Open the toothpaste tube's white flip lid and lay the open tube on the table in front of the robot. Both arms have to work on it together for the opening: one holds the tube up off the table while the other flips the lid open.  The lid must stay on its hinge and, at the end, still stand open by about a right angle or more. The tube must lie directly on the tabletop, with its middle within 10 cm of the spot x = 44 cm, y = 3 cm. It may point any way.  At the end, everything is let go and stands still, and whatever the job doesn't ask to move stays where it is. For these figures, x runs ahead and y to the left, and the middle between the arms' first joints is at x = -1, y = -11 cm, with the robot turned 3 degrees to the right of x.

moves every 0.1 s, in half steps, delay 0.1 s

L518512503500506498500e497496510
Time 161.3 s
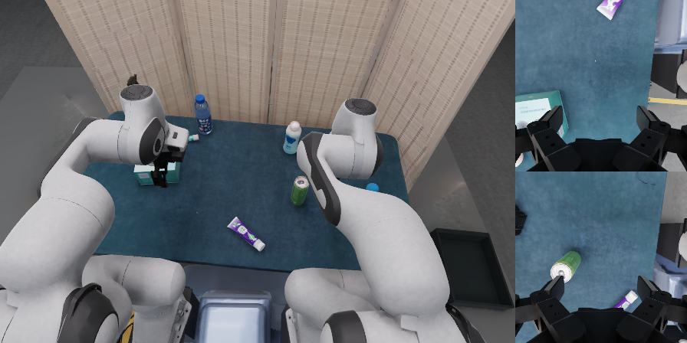C556 R558703377499600502494502400085e552620258 L435702382499600501494501400085e426619264

L569544509497524490500e490484535
L631586509493544480500e487470571
L672622498490554477500e493462605
L681634474490556475500e506466616
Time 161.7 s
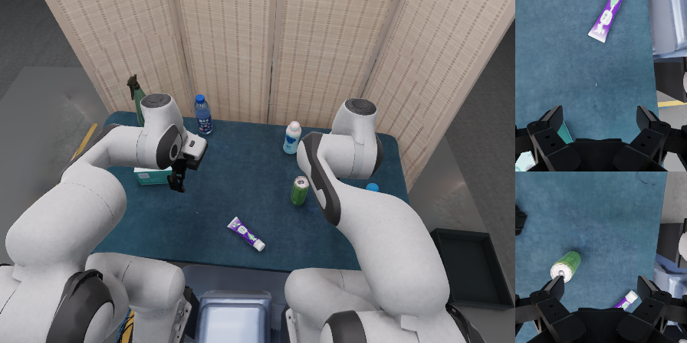C556 R558703377499600502494502400085e552620258 L453714382508600496470499405085e425617272

L667632446490554477500e519476609
L632620433491546483500e529484596
L592596440495532488500e531492576
L550558463497518492500e521498545
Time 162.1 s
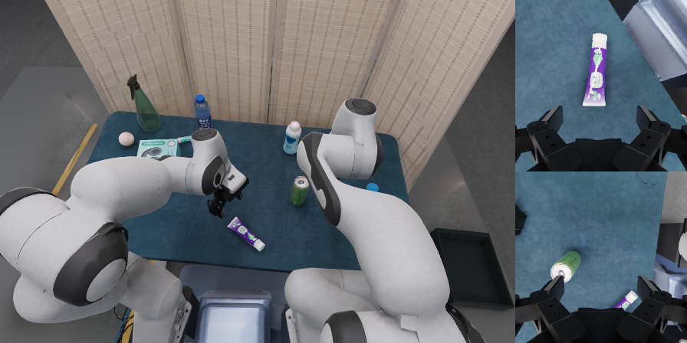C556 R558703377499600502494502400085e552620258 L487743369518597483435499424085e429612293

L515520487500506496500e507500514
hold
L500496502
hold
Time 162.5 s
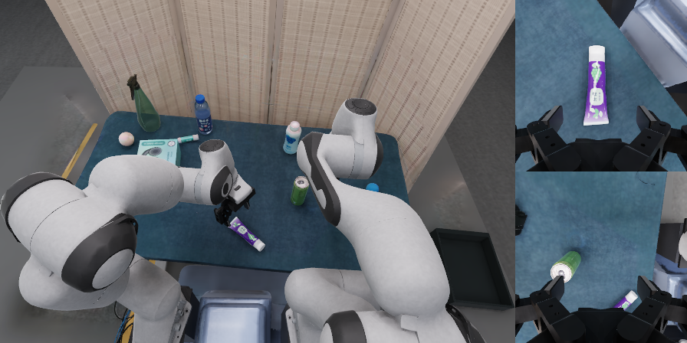C556 R558703377499600502494502400085e552620258 L489745367519597483433500426085e431611298

hold
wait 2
L514526493500500500477
L525552486500500500477
L521550489500500500480
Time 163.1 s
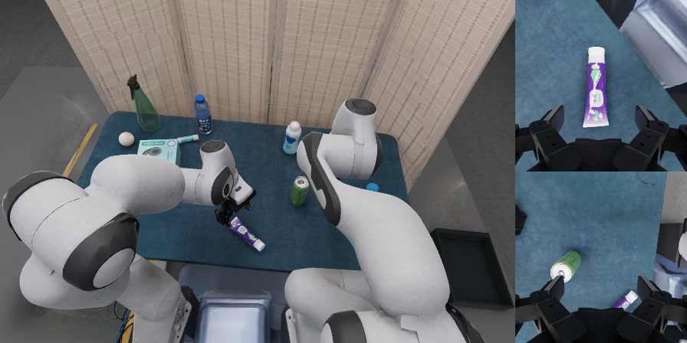C556 R558703377499600502494502400085e552620258 L490748366519597482433499426078e432612299

L517548491502500500489
L521546491
L519546489
L515550491
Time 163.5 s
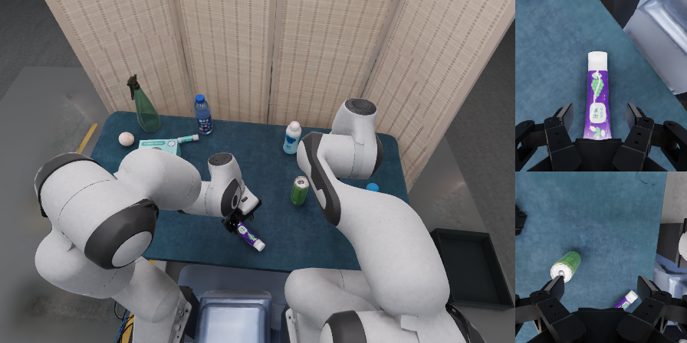C556 R558703377499600502494502400085e552620258 L494758363519597482433500426062e438613308

L514538497
L517544491
L512530495
L508520499
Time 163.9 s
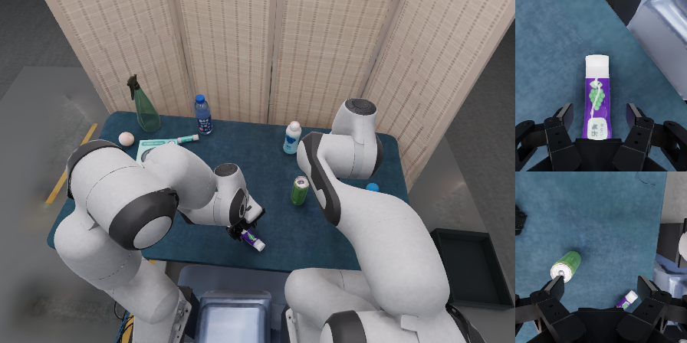C556 R558703377499600502494502400085e552620258 L497767361519597482433500426062e445615316

L504518500
L504526496
L506524498
L506516500
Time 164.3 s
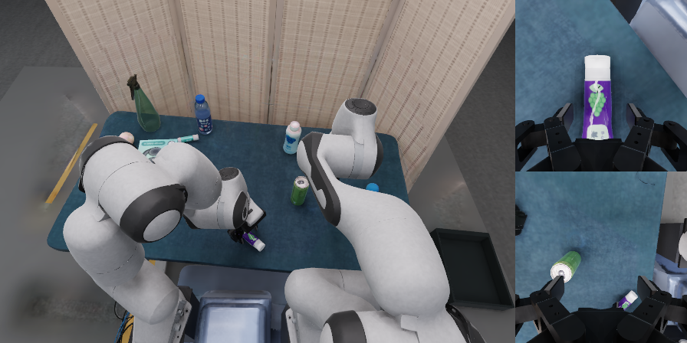C556 R558703377499600502494502400085e552620258 L498771361519597482433500426062e448617320

L506514500
L504516500
L504516498
L502514500
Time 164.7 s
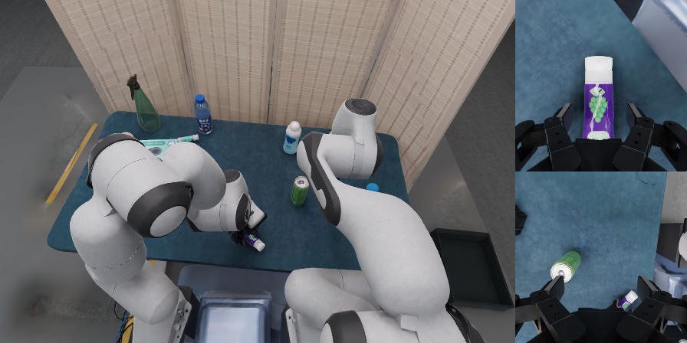C556 R558703377499600502494502400085e552620258 L499773360519597482433500426062e450618322

L502506500
hold
hold
hold
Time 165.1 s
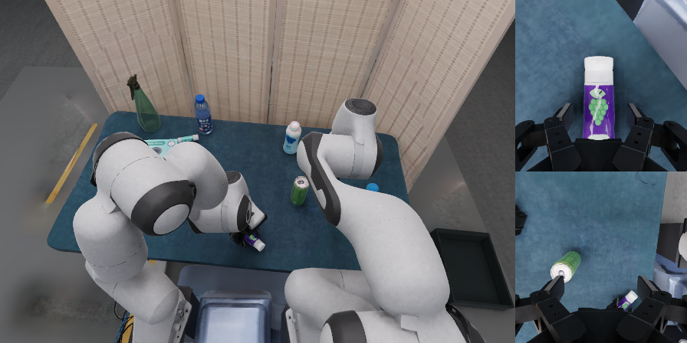C556 R558703377499600502494502400085e552620258 L499774360519597483433500426062e451618324

hold
L500502500500498500460
L500502500500498500460
L500502500500500500460
L500500500500500500460
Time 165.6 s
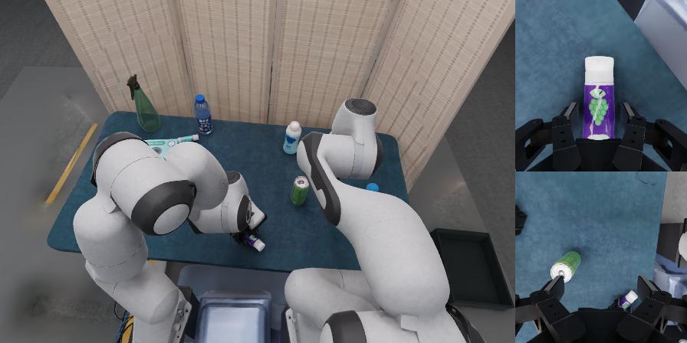C556 R558703377499600502494502400085e552620258 L499774360519597483433500426046e451618324

L500500500500500500460
L500500500500500500468
L500500500500500500471
L500500500500500500471
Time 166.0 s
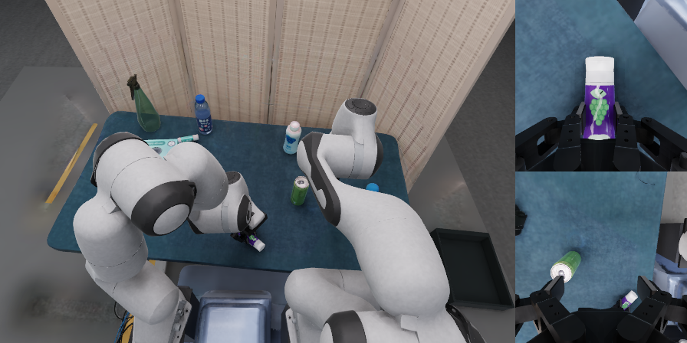C556 R558703377499600502494502400085e552620258 L499774360519597483433500426029e448617320

L494456506500500500471
L491412511
L485384515495492490490
L483398513493486482490
L481422517490480477490
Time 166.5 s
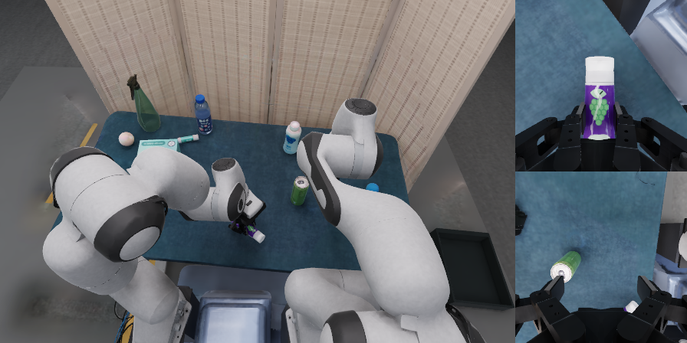C556 R558703377499600502494502400085e552620258 L498757363524595482436502423029e439613309

L485424521490478475490
L486418523488478471490
L482420525488478471490
L480424527490478473490
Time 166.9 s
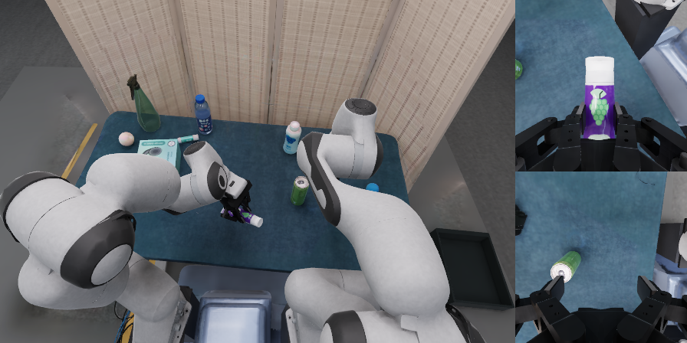C556 R558703377499600502494502400085e552620258 L494741368545587481451506413029e429612297

L482424529490478473490
L482424531490478471490
L478426536490476471490
L479426538490476473490
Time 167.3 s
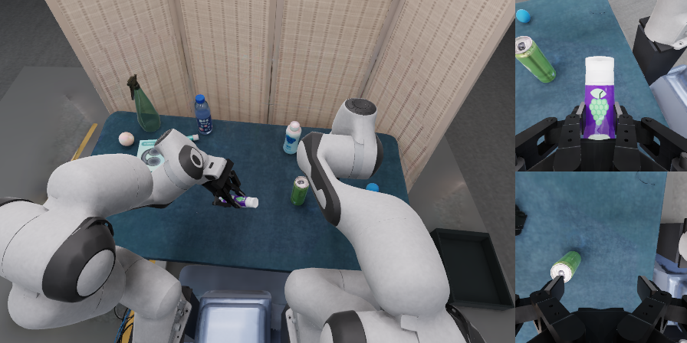C556 R558703377499600502494502400085e552620258 L490726375564575485469507405029e422612290

L478428536490478473490
L477428540490478471490
L475430544490476471490
L475432544490478473490
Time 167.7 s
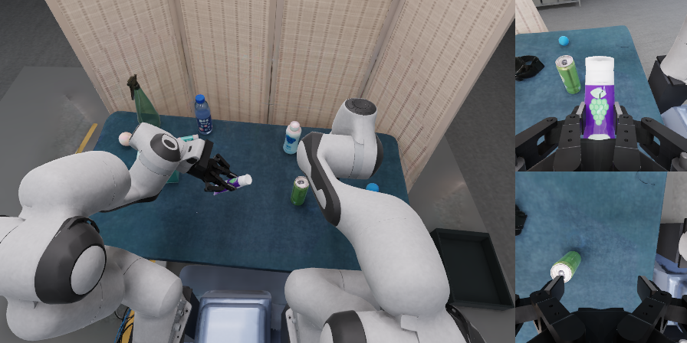C556 R558703377499600502494502400085e552620258 L485712384580559493488504401029e419613287

L477432544490478473490
L486460525495488484490
L496488506
L506500494
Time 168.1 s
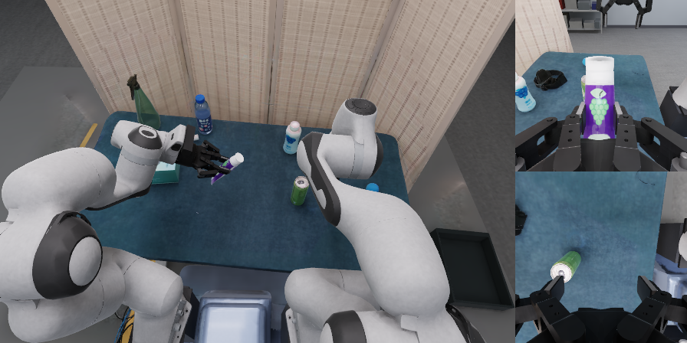C556 R558703377499600502494502400085e552620258 L481702391588547501501500400029e417613286

hold
L498496500
L500496500
hold
hold
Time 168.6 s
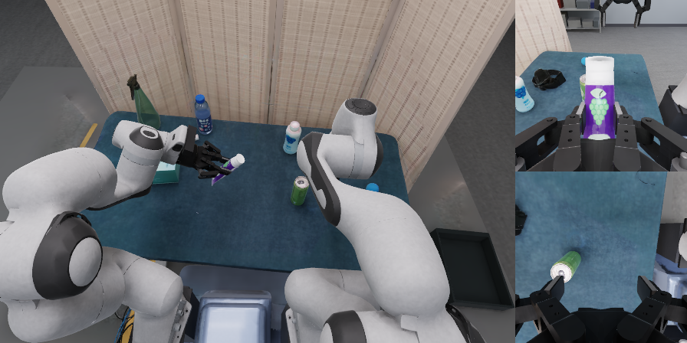C556 R558703377499600502494502400085e552620258 L481702391588547501500500400029e417613286

hold
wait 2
R483488513500498496500e499494512
R429462547501496486500e497480542
R347432579500492476500e492466583
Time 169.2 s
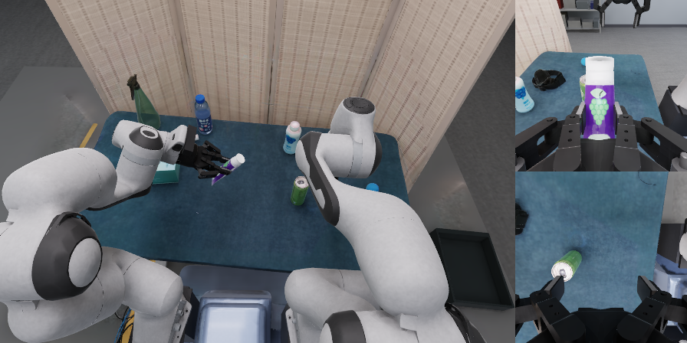C556 R555701379501600502495502400085e552619260 L481702391588547500500500400029e417613286

R265424582502486474500e484462611
R231434551505484482500e474470612
R256454513505486490500e470482588
R341472491504490496500e478492554
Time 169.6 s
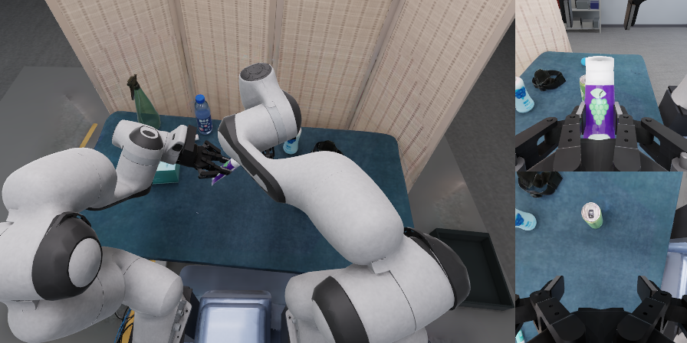C556 R500687391516598508509507401085e548613278 L481702391588547500500500400029e417613286

R444490498e492498523
R506500506
R510502503
hold
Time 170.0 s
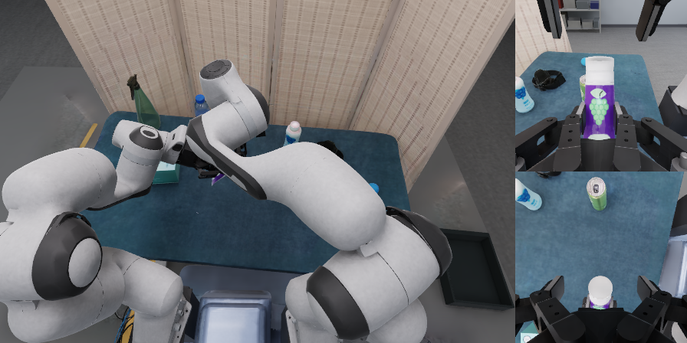C556 R494685391516598509510507401085e547612283 L481702391588547500500500400029e417613286

hold
hold
hold
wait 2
R498512502498502500469
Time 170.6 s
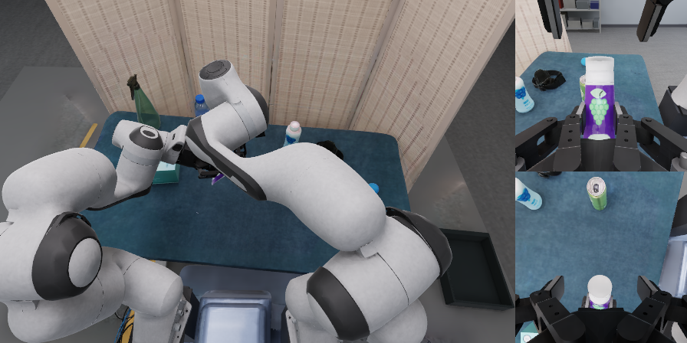C556 R493685390516598509510507401085e546612284 L481702391588547500500500400029e417613286

R496524502498502500469
R492532505500500500473
R492532505500500500482
R496516502500500500460
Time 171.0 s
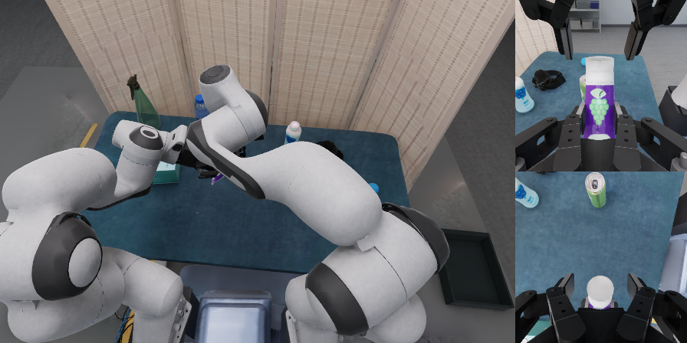C556 R492691391516598508510506401053e546612285 L481702391588547500500500400029e417613286

R498504504500500500460
R500496502500500500460
R500498500500500498460
R500500500500500500466
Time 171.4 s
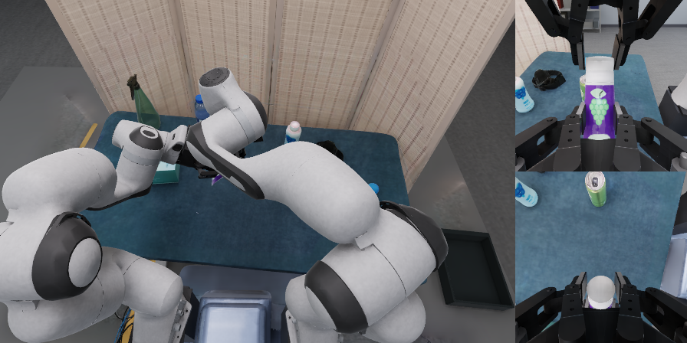C556 R492691391516598508509506401030e546612285 L481702391588547500500500400029e417613286

R500500500500500500469
R502502500499500516469
R502502502496498532469
R504502500497498542490
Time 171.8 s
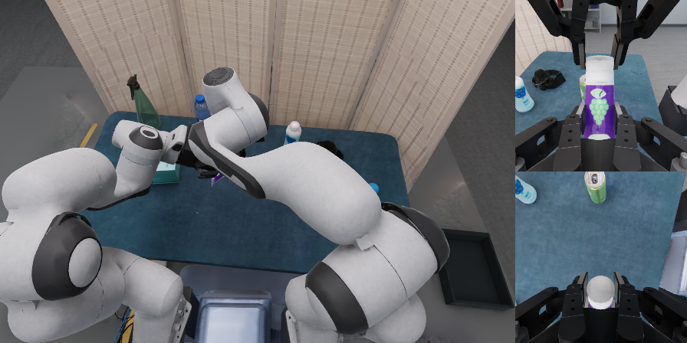C556 R492691391510599507510506401030e547612284 L481702391588547500500500400029e417613286

R504504500497498540490
R502504500497498538490
R500504500497498540490
R500504500497498540490
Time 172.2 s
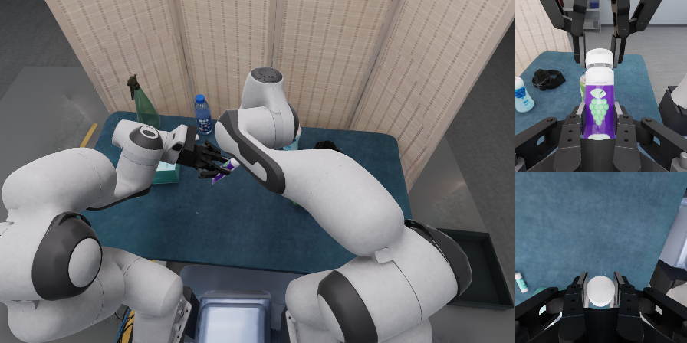C556 R493692391478597504510506401030e552613279 L481701391588547500500500400029e417613286

R500504500497498540490
R498504500497498540490
R498502500497498540490
R498502500497498540490
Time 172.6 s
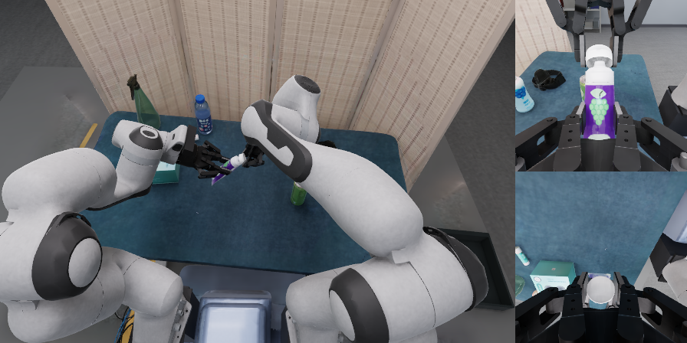C556 R494693391451587501510506401030e557613278 L481702391588547500500500400029e417613286

R496502500497498540490
R496502500497498540490
R494502500495498540490
R494502500495498540490
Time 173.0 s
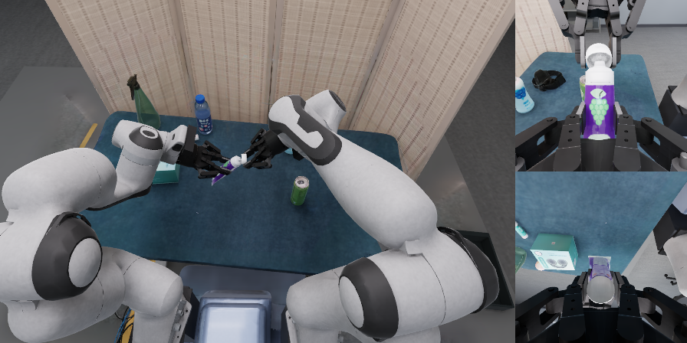C556 R495693391429570498510507401030e560613281 L481702391588547500500501400029e417613286

R494502500495498540490
R494502500497498540490
R492500501497498540490
R492500501497496540490
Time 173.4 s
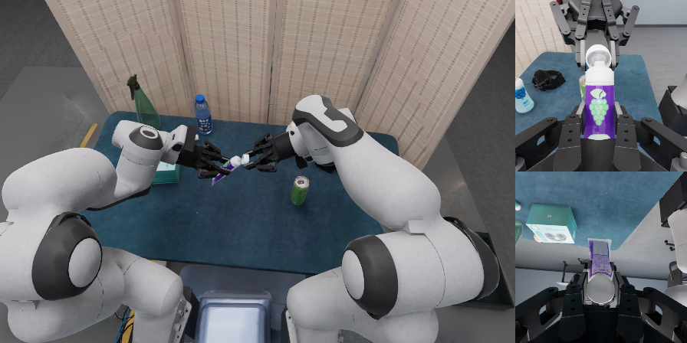C556 R495694391414550495510507401030e561612287 L481702391588547500500500400029e417613286

R492500501495496540490
R492500501495496540490
R492498501497496540490
R490498501497496540490
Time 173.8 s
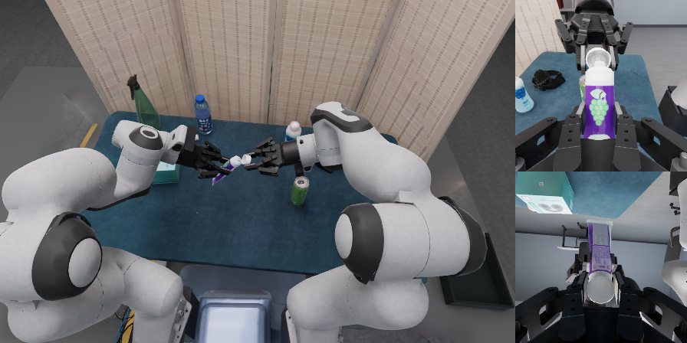C556 R495695391402520492510506401030e559612300 L481701391588547500500500400029e417613286

R490498501497496540490
R490500501497496540490
R492500499497496540490
R492498499497496540490
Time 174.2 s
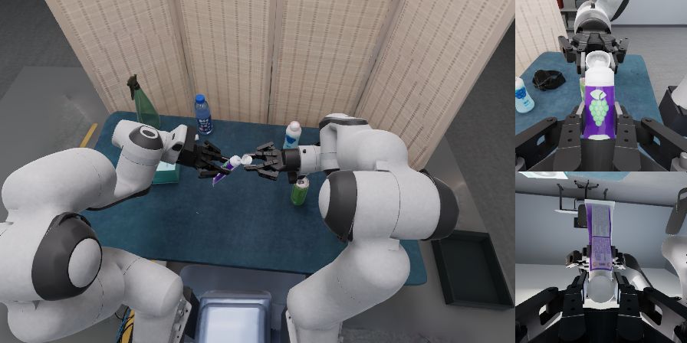C556 R494696391401492490510507401030e555615316 L481701391588547500500500400029e417613286

R492498499497496540490
R492496501498498524530
R494494500499498508530
R494492500500500498530
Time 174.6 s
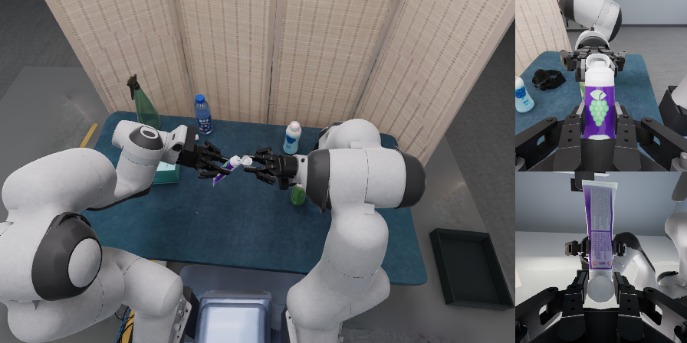C556 R493697391404473489510506401034e551619329 L482702391588547500500500400029e417613286

R498494498500500498521
R500504498500500500512 L496498500
hold
hold
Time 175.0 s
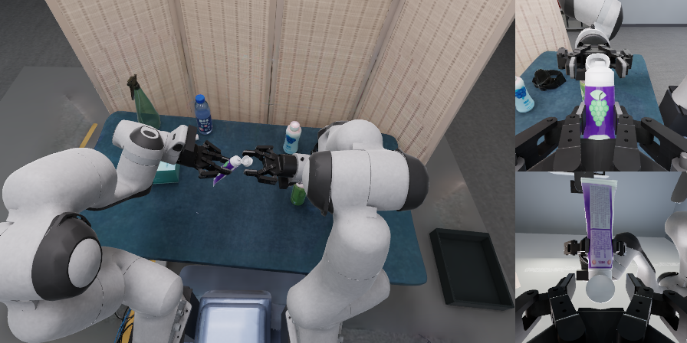C556 R493696391404474489510506401059e551619327 L482702391588547501501500400029e417613286

hold
hold
hold
R524500502500500500525
R551500507500500500525
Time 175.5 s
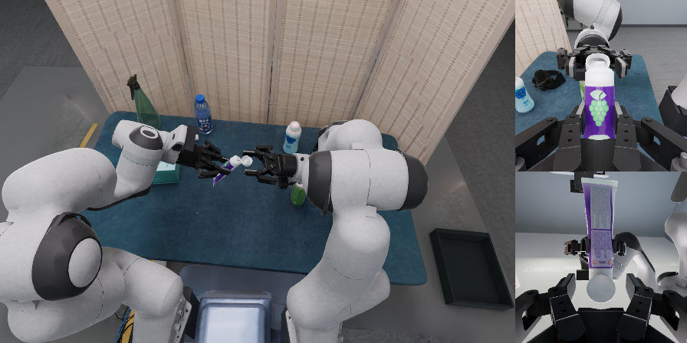C556 R494696391404474488510507401063e552619328 L481701391588547500500500400029e418613287

R561498508500500500522 L485524513499500510490
R551498507500500500513 L470548526497500520490
R532500502 L466554532498500522490
R536502504 L472550530498502522490
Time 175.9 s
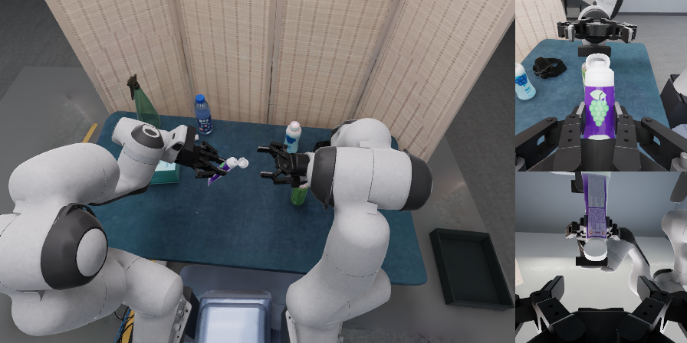C556 R504696393404474489510507401085e554620330 L476709395583556500500499400029e419612292

R544500505 L472554528500502524490
R540500505 L472554528498500524490
R538500503 L478556526498500522490
R538502503 L478558524498500524490
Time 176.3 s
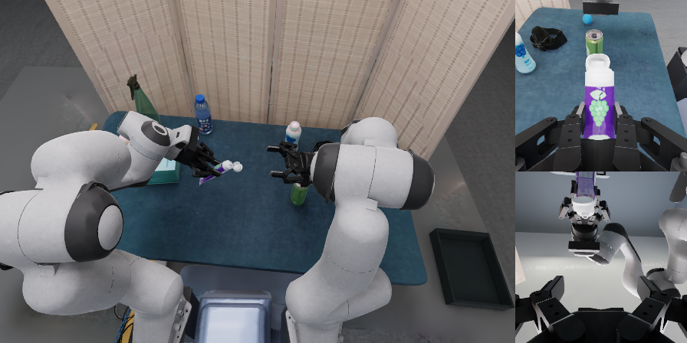C556 R513696394404474489510507401085e556621332 L471720400572569498499498400029e423612301

R540500505 L477558522498500522490
R524500502 L481560521500502522490
R504500500 L483562521500502524490
R494500498 L485560519498500524490
